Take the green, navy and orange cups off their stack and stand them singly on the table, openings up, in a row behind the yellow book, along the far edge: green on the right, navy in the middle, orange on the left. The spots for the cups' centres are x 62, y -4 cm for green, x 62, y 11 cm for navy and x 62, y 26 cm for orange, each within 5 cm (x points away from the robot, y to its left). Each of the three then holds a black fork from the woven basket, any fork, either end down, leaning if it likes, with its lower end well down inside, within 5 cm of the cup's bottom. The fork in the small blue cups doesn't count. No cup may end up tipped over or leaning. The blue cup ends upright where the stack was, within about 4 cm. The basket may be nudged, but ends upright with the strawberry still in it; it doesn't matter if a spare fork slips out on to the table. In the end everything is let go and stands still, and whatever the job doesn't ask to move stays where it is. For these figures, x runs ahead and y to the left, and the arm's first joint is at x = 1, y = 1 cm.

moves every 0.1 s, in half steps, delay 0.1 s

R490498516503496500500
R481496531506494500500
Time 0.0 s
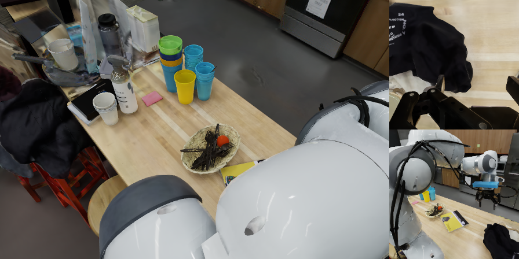C551 R597645296489595470437516576088e500564259

R460490564510488498495
R440486593516482498495
R419480623521476496492
R407476638525472494500
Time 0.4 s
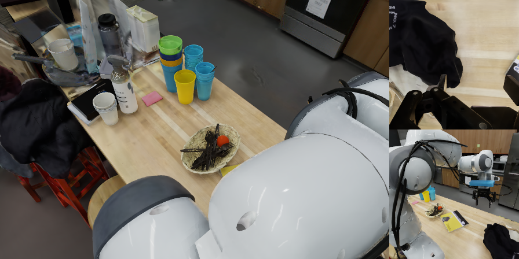C551 R591644307490596474431513572083e498564259

R397476645528472494492
R393476647528472494500
R394476645528472494493
R397478645528472494500
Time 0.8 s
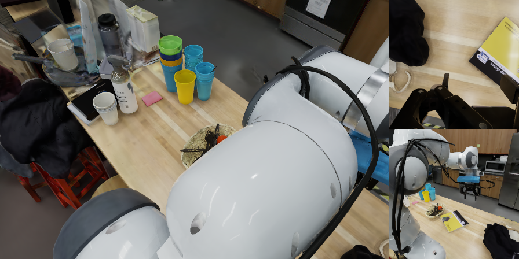C551 R576640330496599485421506561075e494564257

R398478647530472495491
R400478648528472497500
R401478647528472497492
R403476648528472497500
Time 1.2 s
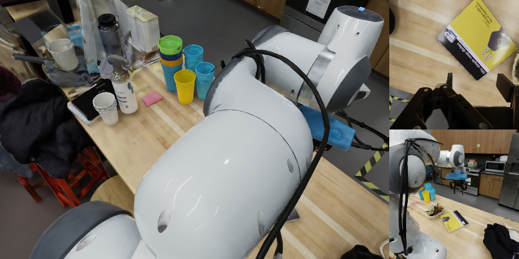C551 R561637353500600499412501548066e491564257

R403474651528472497492
R404472655527472498500
R406474659527472498492
R407474664525470500500
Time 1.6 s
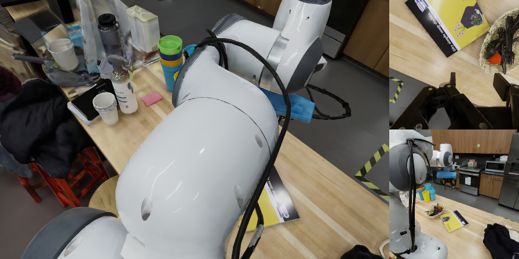C551 R546634375502599513406498534057e491564259

R410476666525470500492
R408476668525468500500
R408476668525468500492
R407476669524468501500
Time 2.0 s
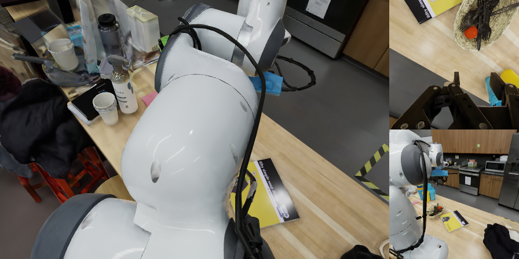C551 R531631397502597526402497519048e494564266

R404478669524466501493
R403480671525466500500
R400486668525466500494
R399490667525466497500
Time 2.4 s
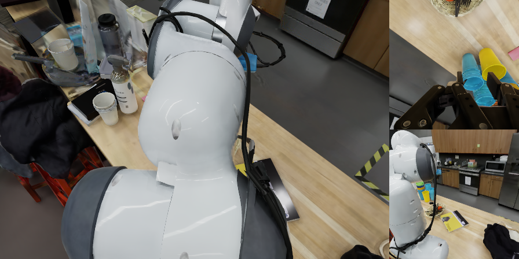C551 R516628420497593538400496503040e498566277

R396496664524466495500
R393502664525466494500
R391508662527466495500
R387512661527466495500
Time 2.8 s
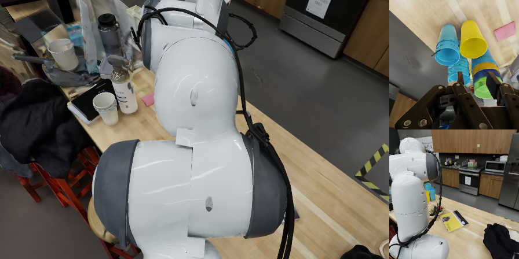C551 R498628441492587548401499486039e501571291

R387518655525468497495
R387520653525468497495
R397520637523470497500
R409520624521474496500
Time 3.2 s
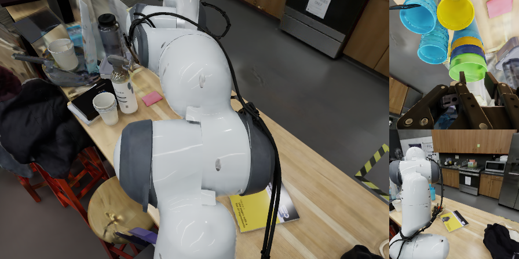C551 R481632460485581556404503471034e502579305

R435514598517480497500
R454506575514486497500
R477498553510490498500
R490492535507494499500
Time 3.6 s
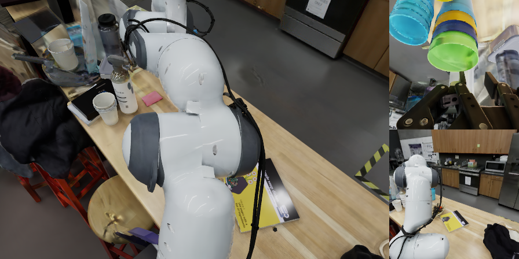C551 R472635471481578560407505464034e502587315

R497490523506496497500
R500492517
R497494514
R497496511
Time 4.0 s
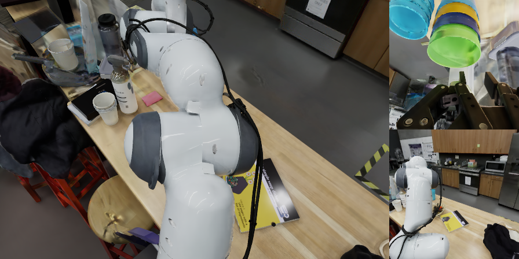C551 R472634472481577561407506464034e501589317

R496498510
R499500507
R499500504
hold
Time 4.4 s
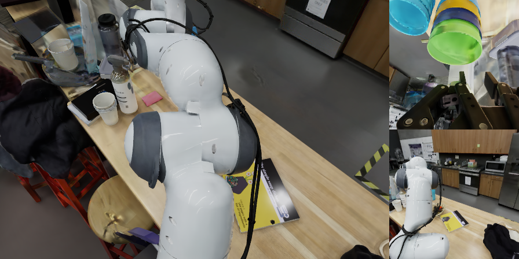C551 R471634474481577561407507463034e501589317

hold
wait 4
R494514500
R489530503
R482550504
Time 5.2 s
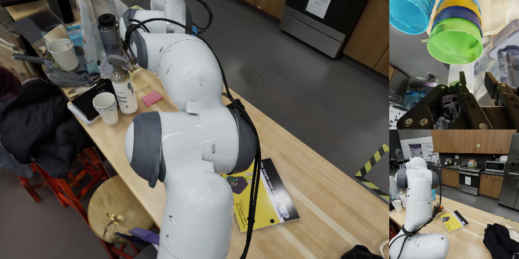C551 R471635474481577561408507462034e501590318

R479564507
R486564506
R494556503
R503542500
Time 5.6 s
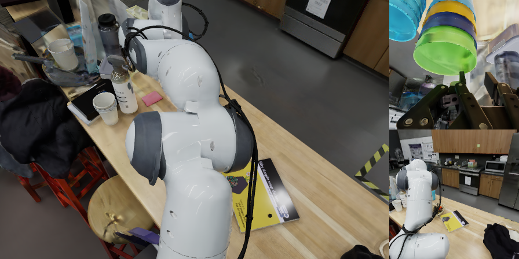C551 R467644475480577561408507460034e501593320

R508528497
R508520494
R508514494
R507512493
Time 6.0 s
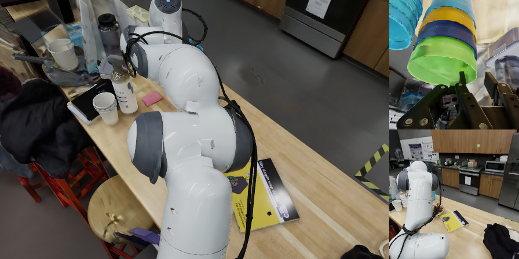C551 R467647475480577561408507461034e501594321

R508510494
R508510494
R508508494
R507508496
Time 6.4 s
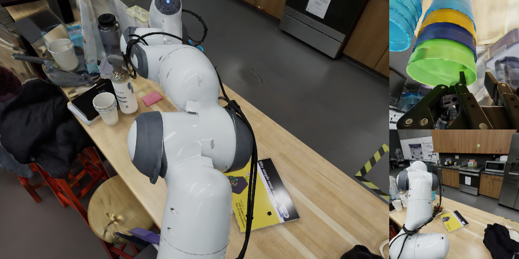C551 R467648475480577561408507461034e501594321

R507506496
R507506496500506500466
R506506494500504500466
R504504493500504500470
R503500494500502500480
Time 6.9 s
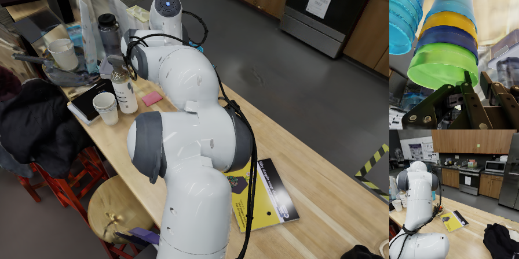C551 R468649476481576561408507462011e501594321

R501498493500502500490
R501496493499500499495
R501482493497500500495
R501468493496500499495
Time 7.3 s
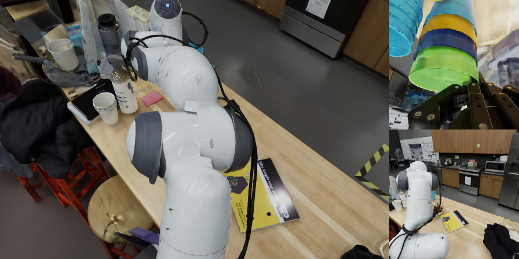C551 R468649475481576562407507463005e501593321

R503454494494500497495
R503444494493500499495
R501424499493500499495
R501410501
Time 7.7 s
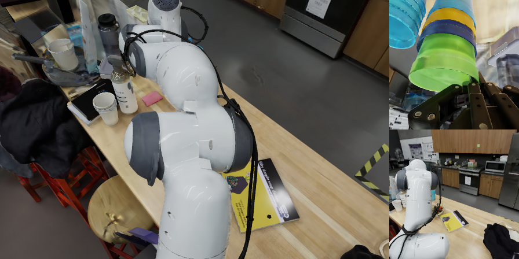C551 R468642474482577561407508463005e500591319

R499394504
R499386507
R499386507
R497390509
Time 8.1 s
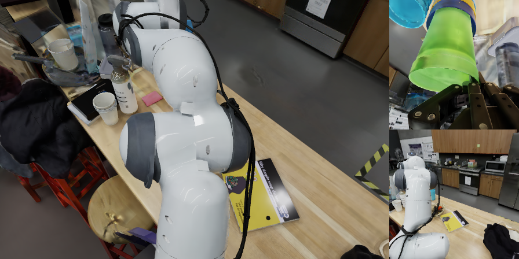C551 R468625473483578560407508464005e499590318

R499416510
R499440513
R499472516
R499494518
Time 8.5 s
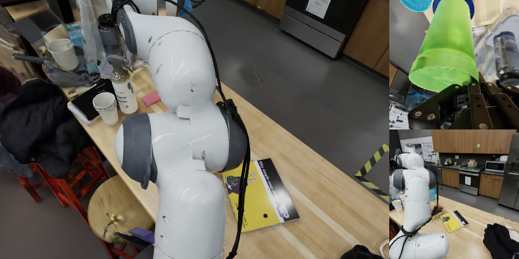C551 R468612472484578560407508464005e497590318

R500508520
R500510520
R500508517
R502500516
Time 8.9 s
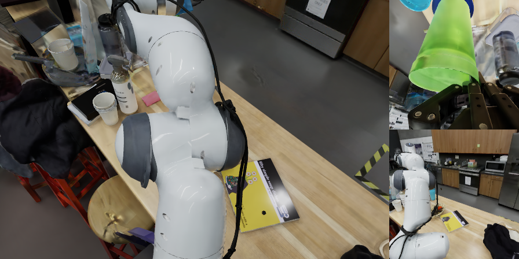C551 R468615473483579558407507464005e497592320

R503488514
R504478510
R504476504
R501482499
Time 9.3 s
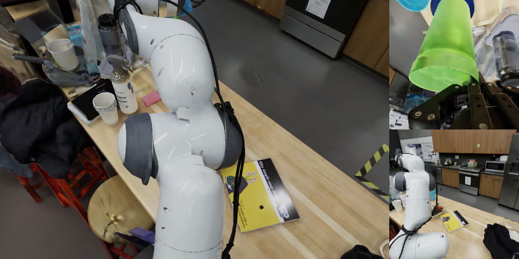C551 R468614475482579559407506464005e496595322

R500492497
R497500497
R497504497
R497504497
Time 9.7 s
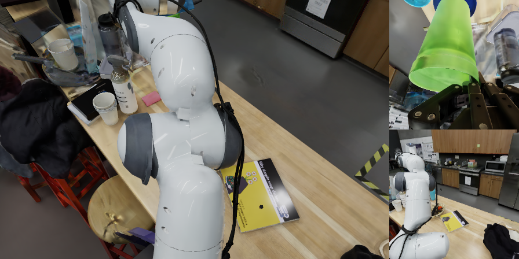C551 R468613475482578559407507463005e496595322

R499504496
R500504497
R501504496
R503504497
R503502497
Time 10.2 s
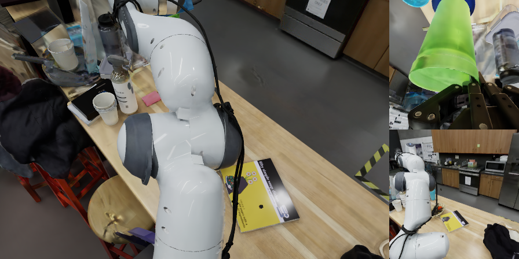C551 R468613475482579559407507463005e496595322

hold
R503498497
R501496499
R501496499
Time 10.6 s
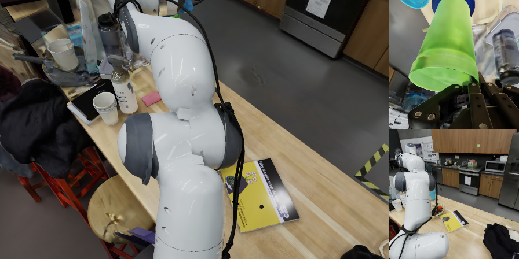C551 R468614475482579559407506463005e497595322

R501496499
hold
hold
hold
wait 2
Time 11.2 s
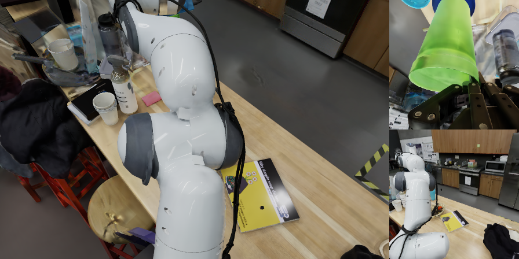C551 R468613474482579559407507463005e497594322

hold
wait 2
R514498486500504500495
R525498471500506500495
R553496440500514500495
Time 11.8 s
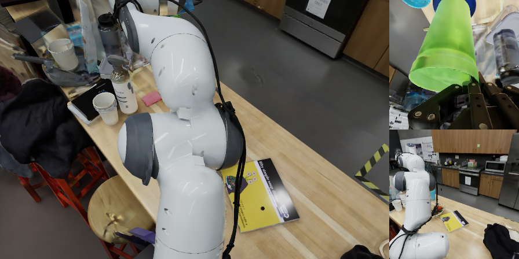C551 R469613474483578560407508464005e498591319

R574496410499520501495
R599498376497528503495
R616504350497532503495
R630512336496536504495
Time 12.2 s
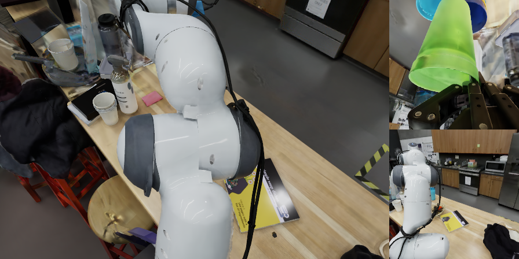C551 R482611464489577563404509473005e501580306

R635520330496538504495
R640528334497538503495
R641532341499538501495
R641536350500538503495
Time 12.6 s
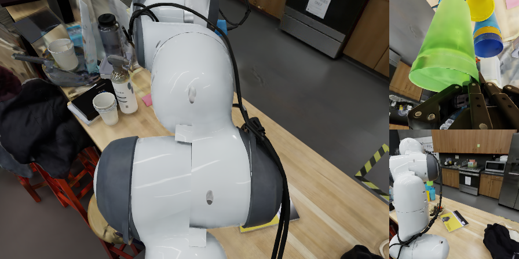C551 R504614443500578563401509489005e500569286

R640536360501536504495
R639538367503536506495
R637538377504534504495
R634538383504532504495
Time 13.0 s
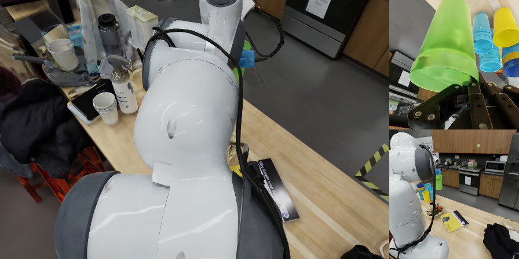C551 R528622423512578561401509508005e496565270

R633536387504530504495
R633536390504530504495
R635534394506530503495
R633532398506528503495
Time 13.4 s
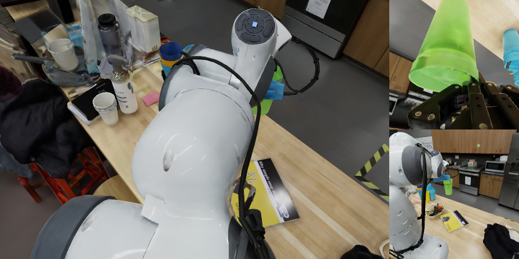C551 R550630406522578558403509525005e493564262

R633532401506528503495
R635530402506528503495
R635530405506528503495
R636530407504528501495
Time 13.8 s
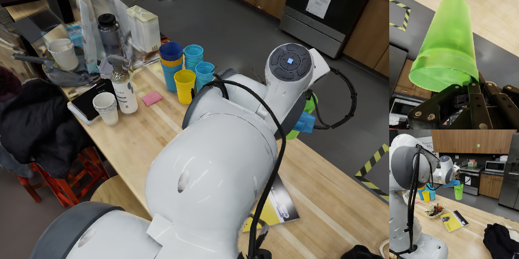C551 R573637388531578555409509540005e493564258

R638530408504528501495
R639532412504528501495
R642534415506528500495
R634558429506526500495
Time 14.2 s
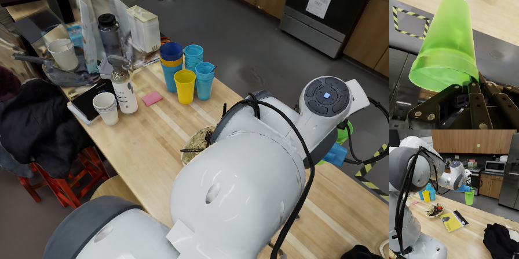C551 R594644371540577549416509554005e496564259

R622582441504524501495
R589598469504516501495
R564602492504510501495
R537584514
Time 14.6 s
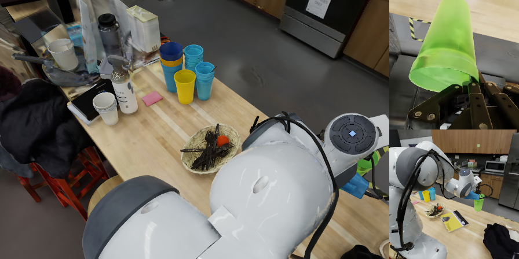C551 R608658359544577546423507563005e502564263

R522564527
R514540531
R513524530
R516510530
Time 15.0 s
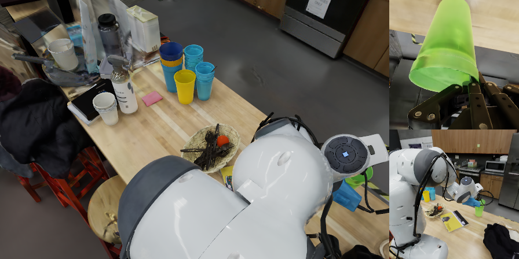C551 R608668359544577545423506564005e507565269

R519502529
R519498529
R519500529
R519500529
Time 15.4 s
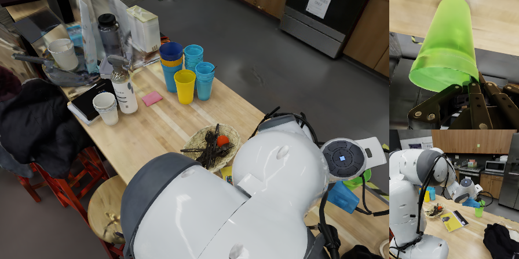C551 R608669359544577546423507563005e508565270

R519500529
R519500529
R516500530
R516500527
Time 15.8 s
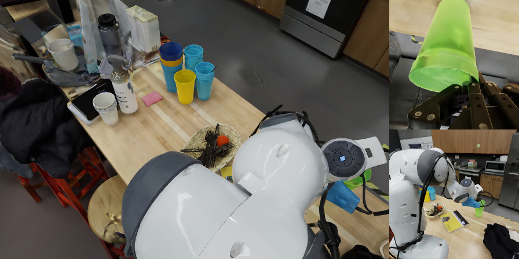C551 R609669360545577546423507563005e508566271

R512500520
R507498513
R501498504
hold
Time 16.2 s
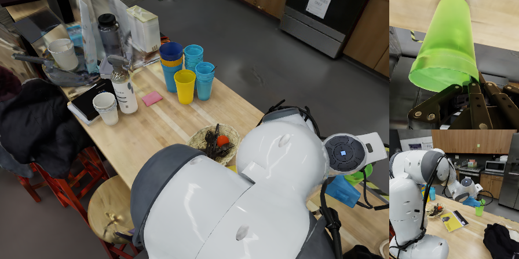C551 R611669363545576546423507563005e510566274

R496498496
R494498494
R494498494
R494498494499500501518
R494498494499500501519
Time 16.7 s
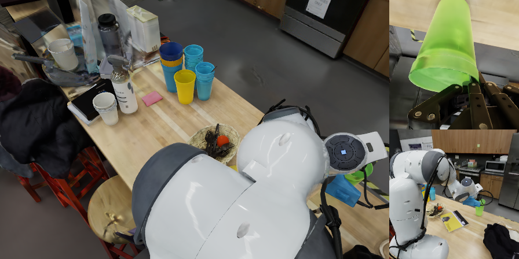C551 R611669363545576546423507563006e510566274

R494498494499500501517
R494498494501500501507
R493478493
R491458494
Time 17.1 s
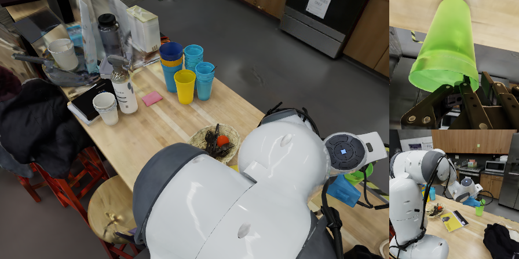C551 R611669363545577546423507564023e510566273

R489424494
R484398490
R465370502501496501500
R445352513501494501500
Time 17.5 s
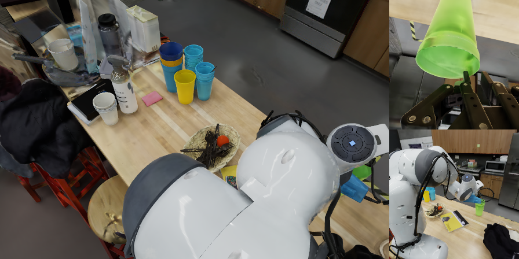C551 R611658362545577546423507563023e505565266

R410370546500484500500
R383396576500478500500
R367438599499474499500
R361468613497472500500
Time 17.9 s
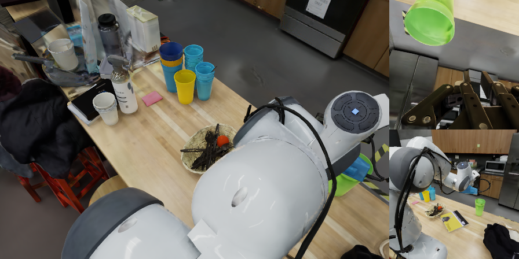C551 R596641370540577550417507555023e496564258

R360484620497470500500
R361488622499470501500
R363484623499470501505
R364482625499470501505
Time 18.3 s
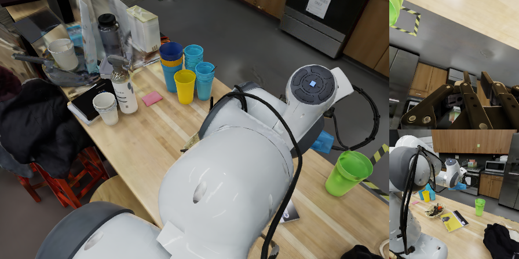C551 R574639386531577555409508541024e493564258

R366484629499470501505
R367486633499470501500
R367488636499468501500
R366488637499468501500
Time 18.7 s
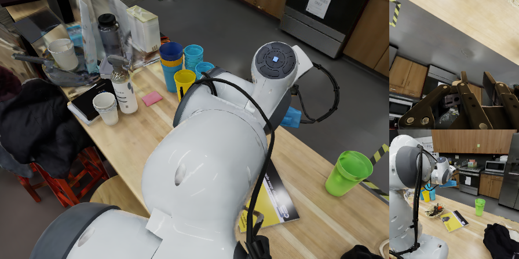C551 R553636402522578559404508526029e494564261

R366490637499468501500
R364490639499468501500
R363492640499470501500
R362496642499470501500
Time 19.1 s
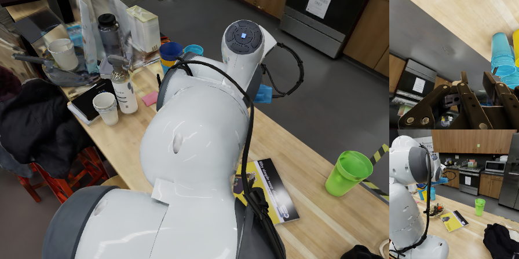C551 R532634419512578561401509509029e496565270

R360500643499470501500
R359506644499468504500
R359510644499468504500
R360514646499468504500
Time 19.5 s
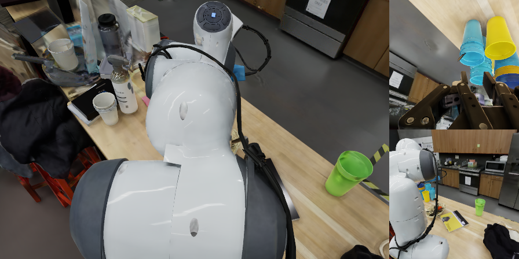C551 R511635435503579561401509493029e499567282

R357518646499468504505
R356522647499468504505
R357526646499470504500
R359530644500470506500
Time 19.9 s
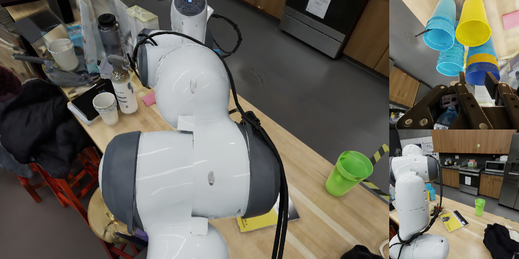C551 R490637451493580559403509476035e501574297

R374530631500474506500
R388530620501476504500
R418522598501482504500
R439516580503486503500
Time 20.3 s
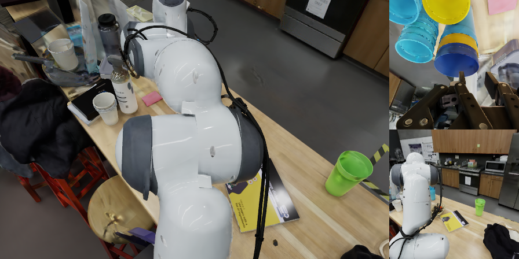C551 R473642465485581557406507465035e501583311

R462508558503490503500
R476502541501492501500
R483500528
R486500520
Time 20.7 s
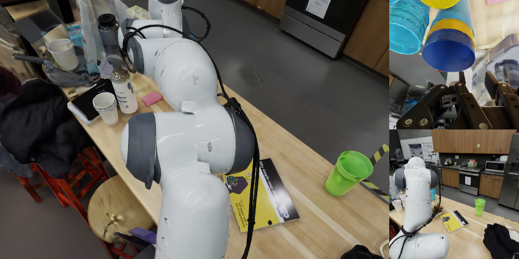C551 R470643470483580557407507463035e500589317

R485502519
R485504516
R486506514
R492504511
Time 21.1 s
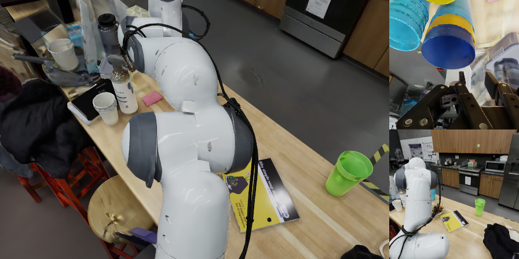C551 R469643472482580557408507462035e500590318

R496502507
hold
hold
R501498496
